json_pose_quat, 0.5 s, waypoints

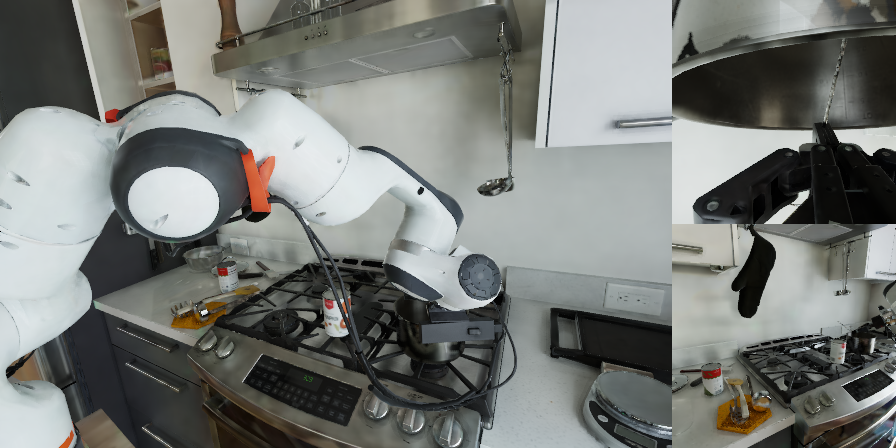R 704 -247 164, 66 55 -51, -63 78 1, 2. Camera -3 -559 546, 75 61 -24, 62 -78 -7
{"arm": {"position": [0.704, -0.247, 0.164], "rotation": [0.465, -0.289, 0.820, 0.170], "gripper": 0.002}}

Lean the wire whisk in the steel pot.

{"arm": {"position": [0.700, -0.256, 0.146], "rotation": [0.466, -0.285, 0.822, 0.163], "gripper": 0.000}}
